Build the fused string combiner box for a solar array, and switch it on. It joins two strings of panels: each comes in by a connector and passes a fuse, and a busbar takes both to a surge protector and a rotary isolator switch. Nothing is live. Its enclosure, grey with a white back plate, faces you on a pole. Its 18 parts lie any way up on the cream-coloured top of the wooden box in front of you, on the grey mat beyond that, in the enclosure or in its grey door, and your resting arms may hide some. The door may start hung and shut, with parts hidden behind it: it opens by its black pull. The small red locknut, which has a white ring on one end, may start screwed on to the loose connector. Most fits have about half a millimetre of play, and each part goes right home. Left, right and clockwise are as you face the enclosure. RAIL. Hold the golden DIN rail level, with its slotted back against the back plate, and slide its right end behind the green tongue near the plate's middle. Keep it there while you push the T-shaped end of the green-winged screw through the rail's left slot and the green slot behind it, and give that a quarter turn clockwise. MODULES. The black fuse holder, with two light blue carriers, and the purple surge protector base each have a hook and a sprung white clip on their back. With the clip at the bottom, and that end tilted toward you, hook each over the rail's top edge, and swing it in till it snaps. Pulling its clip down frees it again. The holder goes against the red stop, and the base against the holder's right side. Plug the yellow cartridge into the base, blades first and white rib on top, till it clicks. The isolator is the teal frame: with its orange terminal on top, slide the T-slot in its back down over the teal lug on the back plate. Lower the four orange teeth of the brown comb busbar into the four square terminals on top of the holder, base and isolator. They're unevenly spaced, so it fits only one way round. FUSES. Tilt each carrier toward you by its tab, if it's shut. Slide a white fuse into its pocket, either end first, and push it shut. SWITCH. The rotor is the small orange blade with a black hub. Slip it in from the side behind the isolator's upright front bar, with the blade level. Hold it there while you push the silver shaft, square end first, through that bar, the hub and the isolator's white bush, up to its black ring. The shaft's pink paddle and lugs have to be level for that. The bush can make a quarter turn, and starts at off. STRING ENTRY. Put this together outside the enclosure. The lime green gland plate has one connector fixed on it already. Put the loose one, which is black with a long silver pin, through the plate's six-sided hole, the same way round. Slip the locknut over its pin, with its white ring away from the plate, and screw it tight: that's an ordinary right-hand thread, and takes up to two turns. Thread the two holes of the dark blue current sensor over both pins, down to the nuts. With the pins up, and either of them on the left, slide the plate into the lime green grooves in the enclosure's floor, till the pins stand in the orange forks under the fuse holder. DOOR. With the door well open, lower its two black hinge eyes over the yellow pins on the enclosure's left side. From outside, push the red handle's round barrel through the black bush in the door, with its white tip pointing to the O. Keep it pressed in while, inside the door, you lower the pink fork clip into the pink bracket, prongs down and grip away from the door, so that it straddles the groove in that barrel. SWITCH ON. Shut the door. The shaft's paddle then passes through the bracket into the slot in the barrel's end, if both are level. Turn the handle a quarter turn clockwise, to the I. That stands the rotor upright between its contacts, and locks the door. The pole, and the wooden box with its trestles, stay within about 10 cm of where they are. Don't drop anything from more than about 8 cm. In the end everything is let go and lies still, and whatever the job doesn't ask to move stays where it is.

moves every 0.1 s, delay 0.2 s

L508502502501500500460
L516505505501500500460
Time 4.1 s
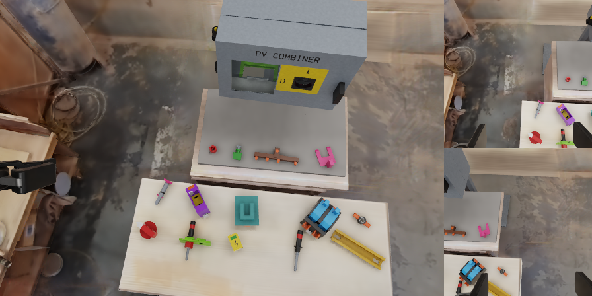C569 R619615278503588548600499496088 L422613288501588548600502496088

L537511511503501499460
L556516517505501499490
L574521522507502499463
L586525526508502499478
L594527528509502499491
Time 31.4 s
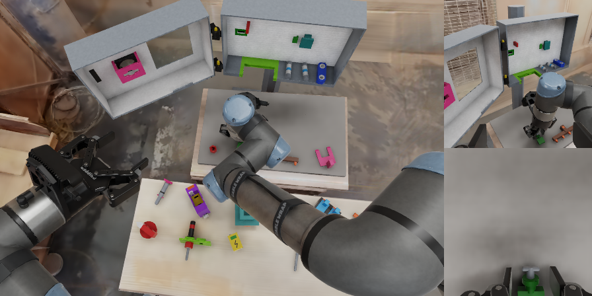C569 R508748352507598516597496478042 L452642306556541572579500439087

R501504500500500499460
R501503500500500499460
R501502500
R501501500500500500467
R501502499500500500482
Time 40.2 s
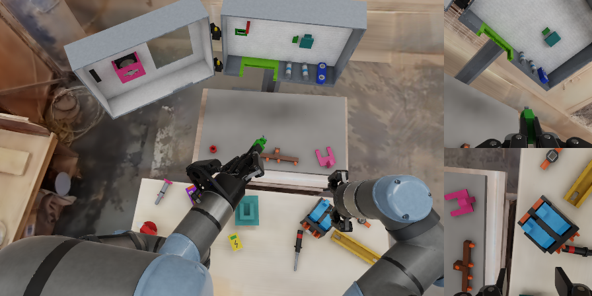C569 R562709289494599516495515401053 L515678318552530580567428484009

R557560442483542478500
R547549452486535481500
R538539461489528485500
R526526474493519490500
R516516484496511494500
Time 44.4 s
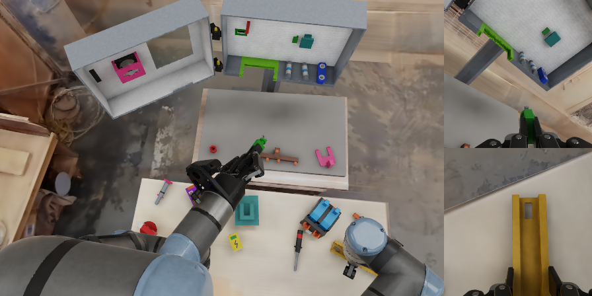C569 R588748254526596489454502411037 L515678318552530580567428484009

R497508489500496500490
R498508494
R499506497
R499503499
hold
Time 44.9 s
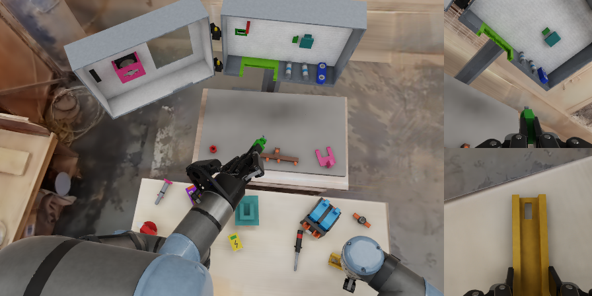C569 R587750249527596490460502409037 L515678318552530580567428484009

hold
hold
R499500500500500500514
R499500500500500500514
R500500500500500500514
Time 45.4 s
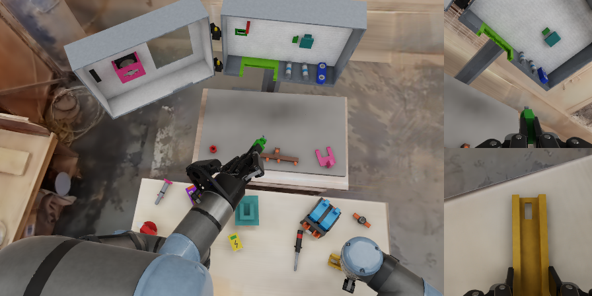C569 R587750249527596490460502408037 L515678318552530580567428484009

R500500500500500500514
R500500500500500500514
hold
hold
R499500500499500498500
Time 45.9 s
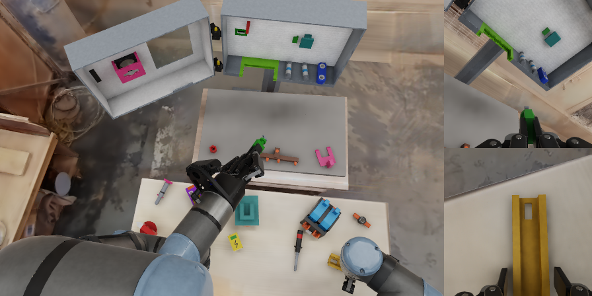C569 R586750249527596490460502408051 L515678318551530580567428484009

R499500501499500496500
R496500502496500492500
R495500503495500487500
R493499504493500483500
R491499504491500480500
R490499504491500479500
R490499505491500478500
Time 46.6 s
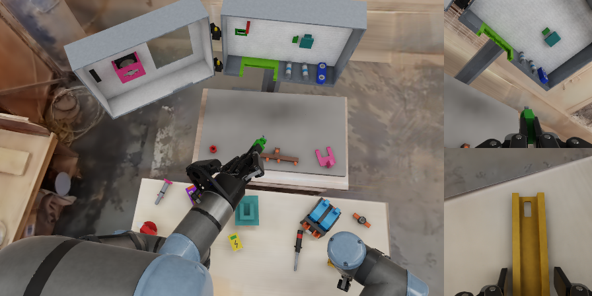C569 R585750250536592487460502408051 L515678318551530580567428484009

R492499504492500482500
R493499503494500485500
R496499502496500490500
R498499502498500494500
R499500501499500497460
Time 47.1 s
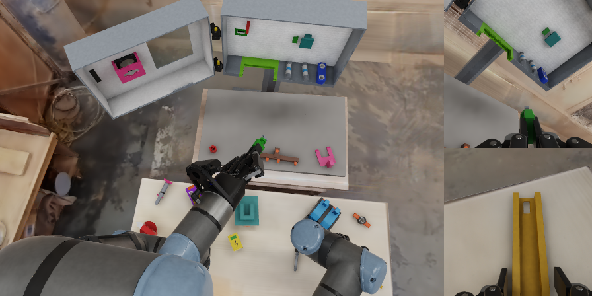C569 R582750251554582479460503408051 L515678318551530580567428484009

R500500501500500499460
R500500500500500500460
hold
R500500500500500500460
R500500500500500500463
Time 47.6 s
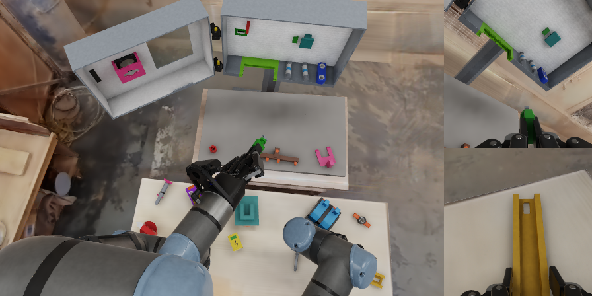C569 R582750251557579478460503408037 L515678318551530580567428484009

R500500500500500500463
R500500500500500500463
R500494500 L493496499501501503491
R500488500 L486492497502502505491
R500472500 L467481494505506511491
R500458500 L451472491508509516491
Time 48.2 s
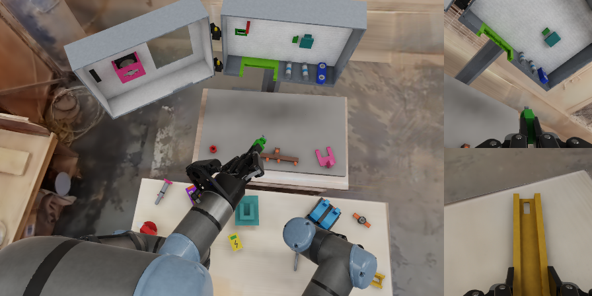C569 R582750251557579478460503408037 L514678318551530580568428484009

R497446506502503503490 L437463489511512521491
R494439512504507506490 L428458487513513523491
R484439528510516514490 L428458486513513523491
R476441543515525521490 L430459486513513523491
R469444556520533527490 L436463486512512521491
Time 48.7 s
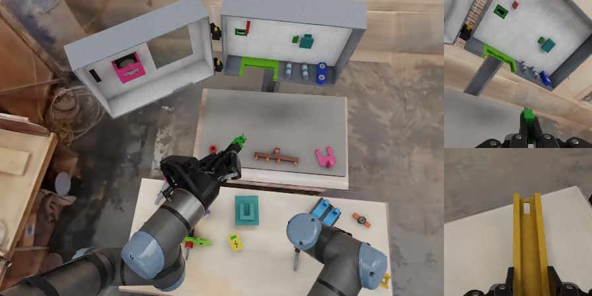C569 R581736253554581478457504410037 L497668315553533578578445470009

R464445566523538531490 L441466487511511519491
R462445572525541534490 L447469489510510517491
R460445575526542535490 L451471490509509516491
R460444576527542535490 L454473490509508515491
R460444577527542535490 L456474491508508514491
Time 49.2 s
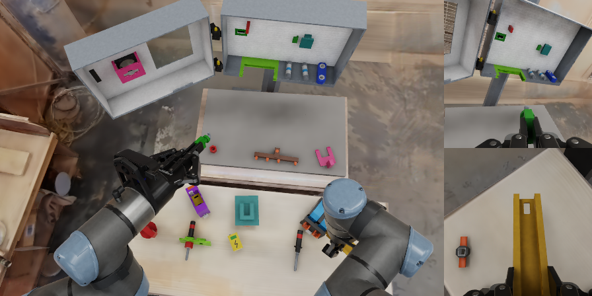C569 R572722268524595482430504429037 L480658312555536575583465456009

R460443577527543536490 L457474491508508514491
R460443578527543536490 L458474492508508513491
R461443578527543536490 L459475492508507513491
R462443577526542536490 L460475492508507513491
R462444577525542537490 L462476493508507512491
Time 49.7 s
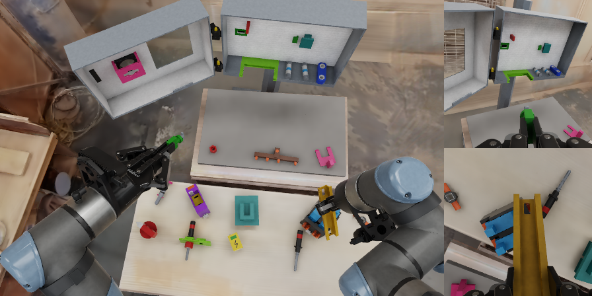C569 R559706291484598508407488465037 L467651309556539573583482447009

R462445577525541537490 L465478493507506511491
R462447579523539540490 L471481494506505509491
R462449581522538541490 L476484495505504508491
R461451583521534544490 L483489497503503505491
R461453586520531546490 L489493498502502503491
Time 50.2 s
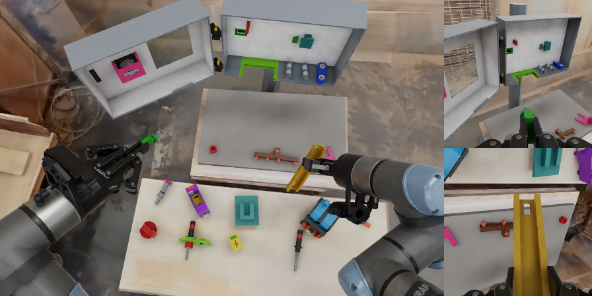C569 R546690315461580545410456499037 L456645307556541573580496441009

R461456590519528549490 L494496499
R461459592519525551490 L497497500
R461462595518522553490 L499498500
R462464596518520555490
R467469593517517551490
